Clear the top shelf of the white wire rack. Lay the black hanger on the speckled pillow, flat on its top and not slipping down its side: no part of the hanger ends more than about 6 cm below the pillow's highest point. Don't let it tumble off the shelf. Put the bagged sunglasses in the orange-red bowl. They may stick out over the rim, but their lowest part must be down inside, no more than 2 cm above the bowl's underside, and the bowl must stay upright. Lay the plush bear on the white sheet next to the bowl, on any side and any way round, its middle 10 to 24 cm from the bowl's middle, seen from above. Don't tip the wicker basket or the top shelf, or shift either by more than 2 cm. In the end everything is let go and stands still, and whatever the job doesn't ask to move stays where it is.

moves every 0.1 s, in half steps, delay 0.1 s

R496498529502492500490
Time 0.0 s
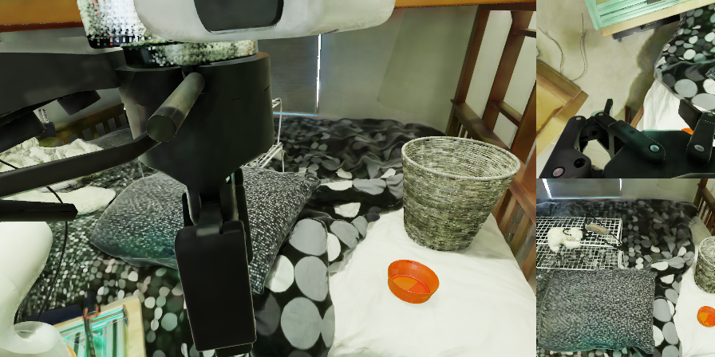C530 R491553285502600496486504599087e371500293

R495498561506482499490
R491496588508474498492
R488494583507476496500
R484494585507474496490
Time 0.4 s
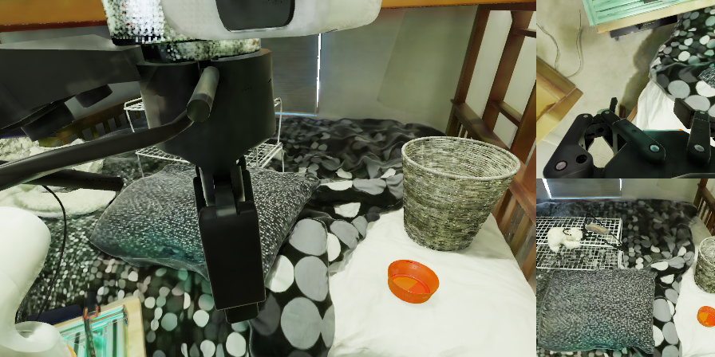C530 R492553292502600497480503598077e371501292

R481492588509472496490
R481492598509468496491
R483494582510474498500
R484494583510472498490
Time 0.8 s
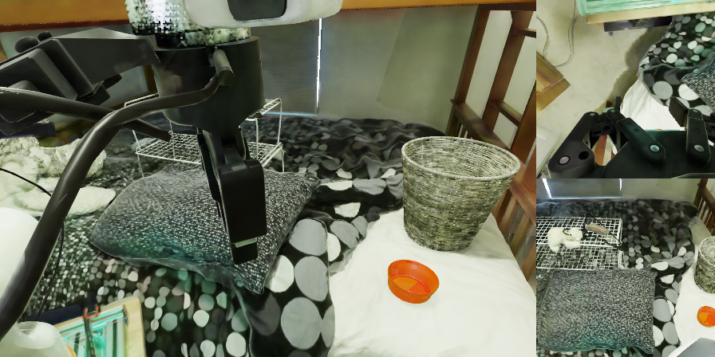C530 R490552304503600501468500595067e370502289

R484496587510472498490
R485494598509468496492
R486494583509474496500
R488494585509472496490
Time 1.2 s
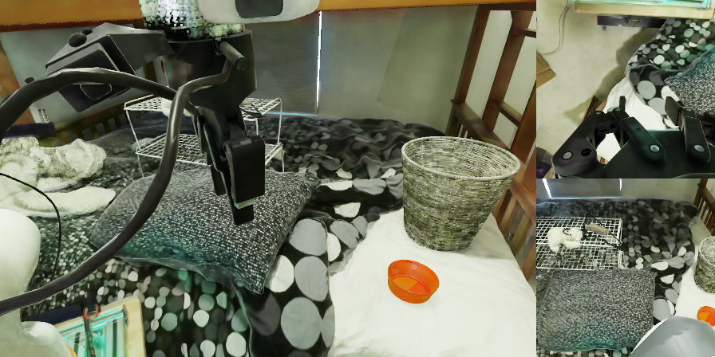C530 R488552316503600504456497590057e371502286

R491494588511472494490
R491494598511468494493
R492496584509474494500
R492496586509474496492
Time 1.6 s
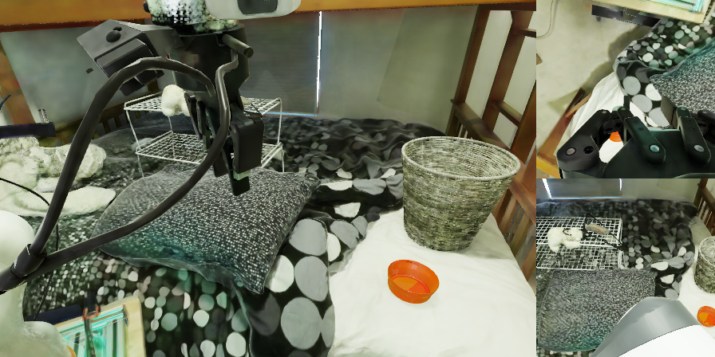C530 R487551329503600508445495583047e372502284

R495496589509472496492
R495496599511470495495
R498496584510474498500
R497494589510474498500
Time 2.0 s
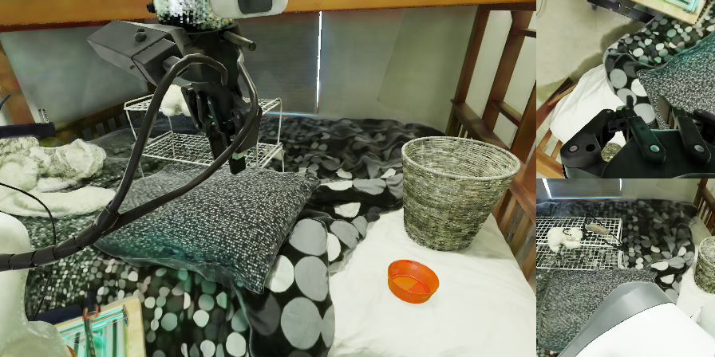C530 R485551341504599512435493575039e374501282

R498492593510472498500
R498488603511468495500
R499486588509474496500
R499486590510474498500
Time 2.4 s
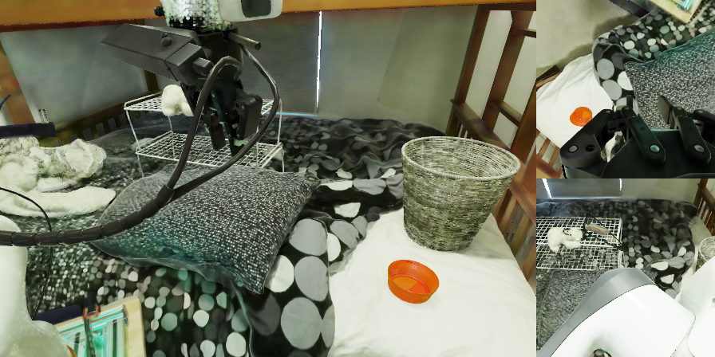C530 R483551353503599516425491566040e378499281

R498484595510472498500
R499484605510468498500
R501486588508474498500
R500486592508472498500
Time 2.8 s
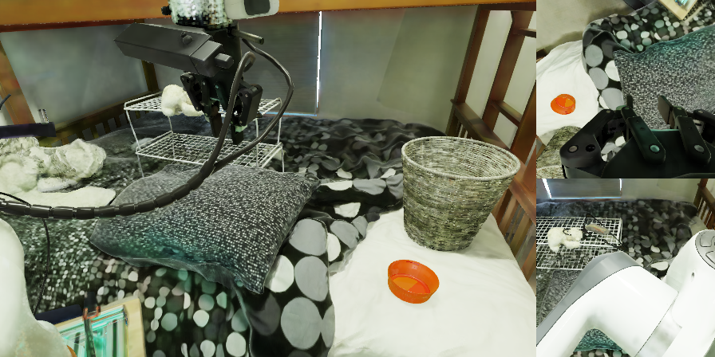C530 R482551365502598520418490556040e383497282

R501486596510472498500
R497484607512468497500
R499486590510474498500
R498486595510474498500
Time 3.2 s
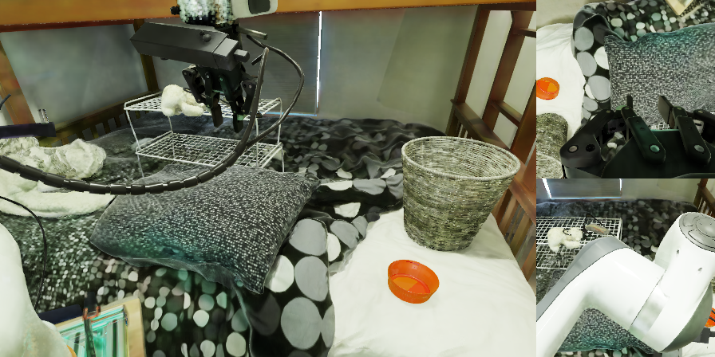C530 R481550377500597523411489544040e388495284

R499486598510472498500
R497486607510468498500
R498486593510474498500
R498486595510474498500
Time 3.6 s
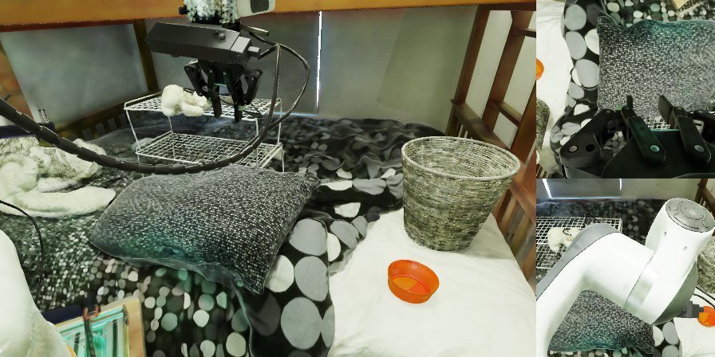C530 R479549389498596526406489532040e394492287

R499486598510472498500
R497484609512468497500
R498486595510474498500
R497486597510472498500
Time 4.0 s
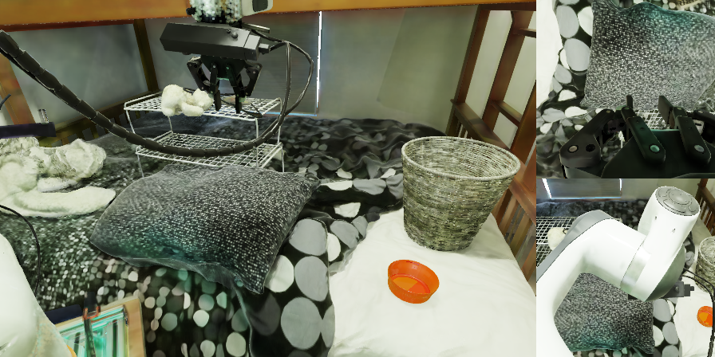C530 R478549401495596529403489520040e400490292

R498486601510472498500
R495484610512468497500
R496486595510474500500
R497486599510474500500
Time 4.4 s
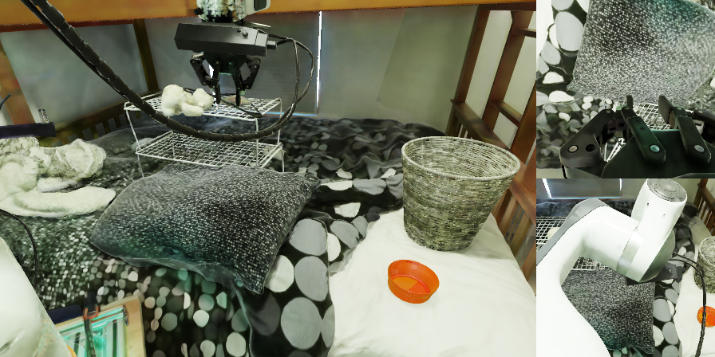C530 R477548413493595531401490507040e406489298

R498486603510472500500
R496484613512468497500
R497484597510474498500
R498486601510474498500
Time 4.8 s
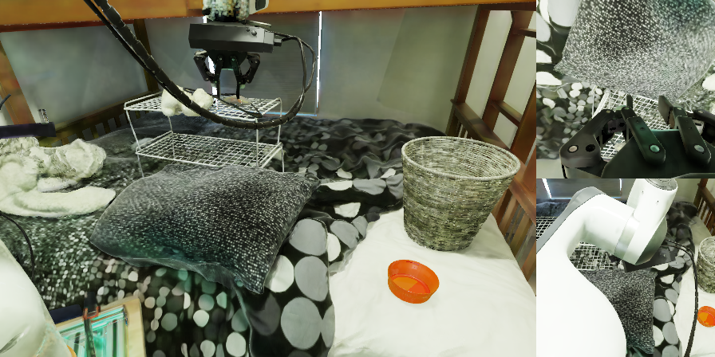C530 R475548425489594533401491494040e412488305

R496484603512472499500
R496482613514468499500
R497484597512474499500
R498486601510474498500
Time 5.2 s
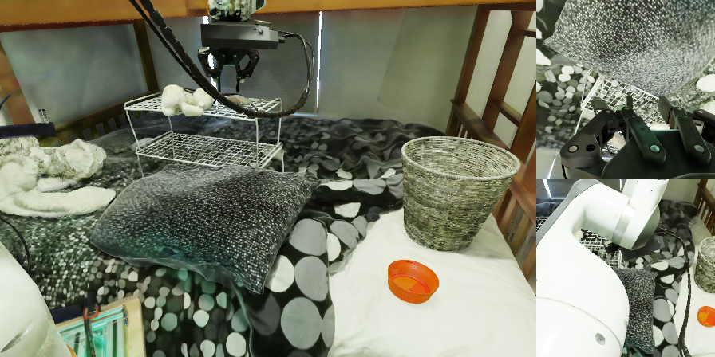C530 R474547437486593535402492481040e418489313

R497486605510472498500
R494482614512468499500
R495484597510472500500
R495484597510472500500
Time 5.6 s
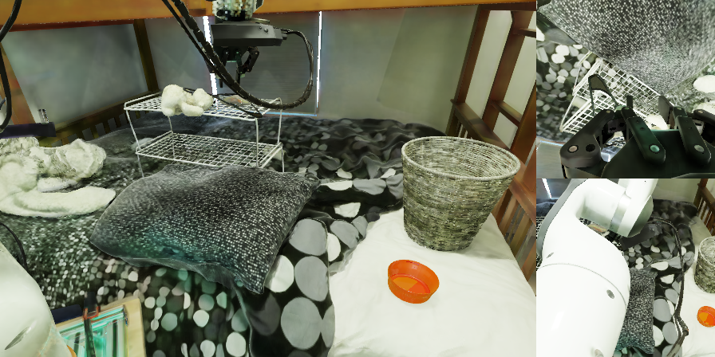C530 R473547450483592536405495469040e423491322

R491484598508470500500
R488482603509468502500
R489484588507472503500
R491484582507474503500
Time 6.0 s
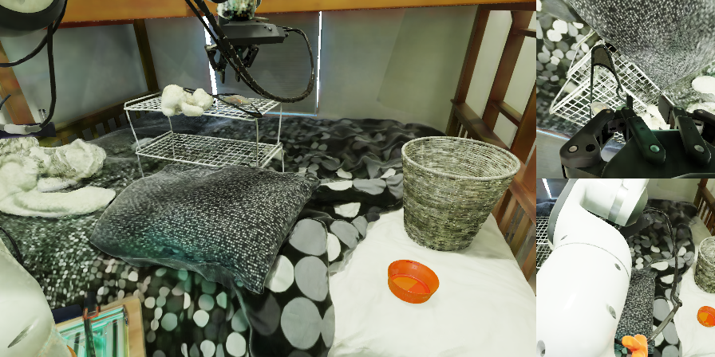C530 R472546463480591537410498457040e429495331

R494486573507476503500
R494484565507478503500
R492484557505480503500
R492484549504482501500
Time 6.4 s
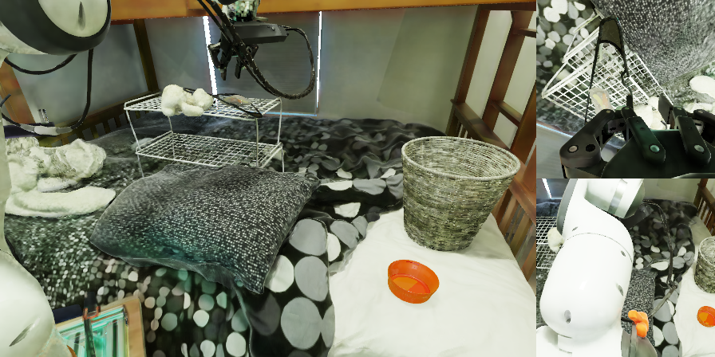C530 R471546472477590538414499449040e433500340

R495484540504484501500
R495486534502486502500
R496486529502488502500
R496488528502488500500
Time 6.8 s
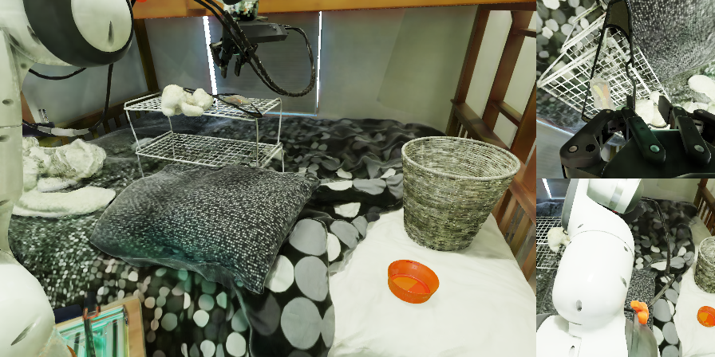C530 R471545478474589538417499445040e436503345

R495488526502488500500
R495490522502490500500
R497490515500492500500
R498492509500494500500
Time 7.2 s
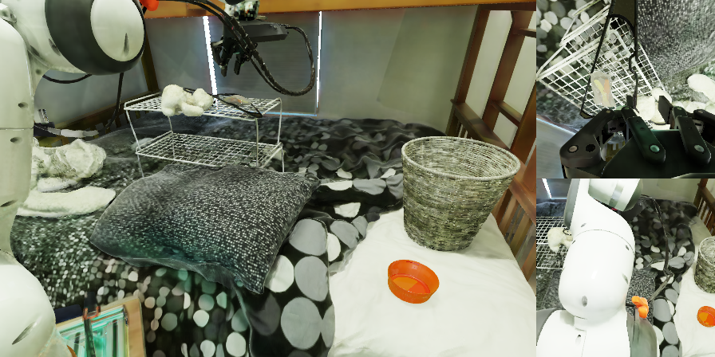C530 R470545481473588538418500442040e437506348

R499492504
R498490502
R498490500
R498492502
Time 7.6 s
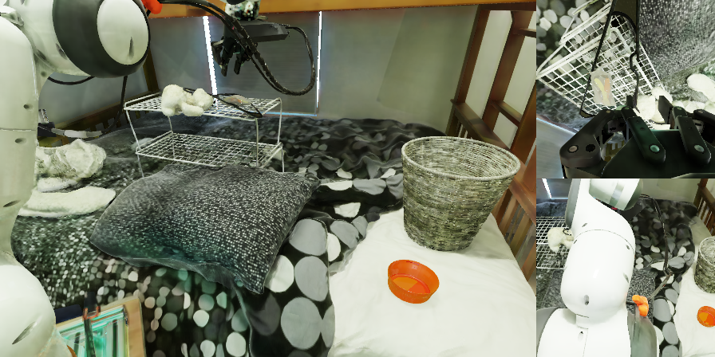C530 R470545481472588538419499441040e438507349

R500496502
hold
hold
hold
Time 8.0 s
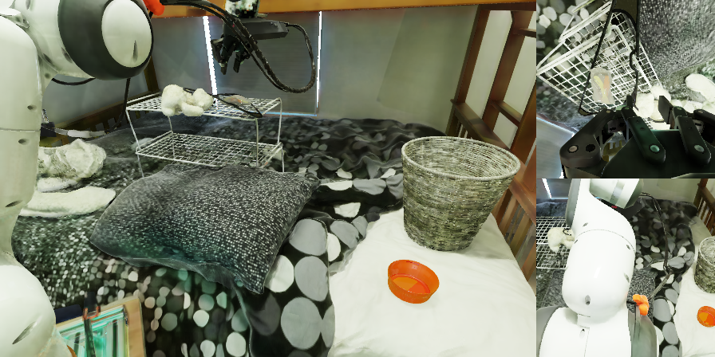C530 R470544482471588538420500440040e438507349

hold
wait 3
R490526508500500500495
R482552520500500500495
R477568528
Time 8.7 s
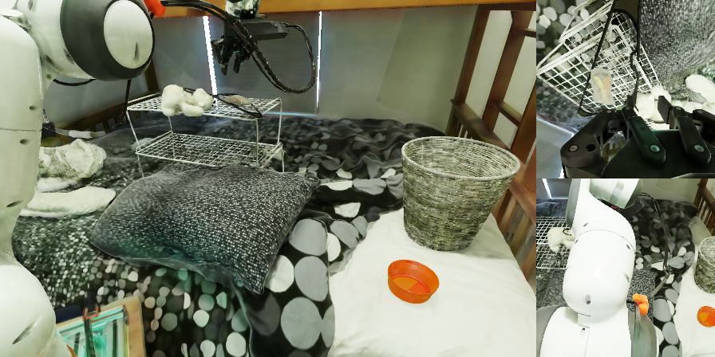C530 R470545482471588537420499440037e438508350

R475584536502502498495
R476590540503502497495
R479582535
R481578533
